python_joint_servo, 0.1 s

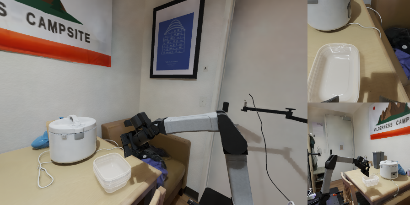R joints 11 106 90 -26 19 14, 492 55 164, 76 -17 -63, -21 -98 2, 74. Camera 82 480 520, 57 -81 -14, -81 -58 7
arm.servo_j([0.200, 1.848, 1.565, -0.449, 0.324, 0.252])
arm.gripper.move(0.074)

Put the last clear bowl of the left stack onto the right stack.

arm.servo_j([0.221, 1.780, 1.552, -0.511, 0.341, 0.291])
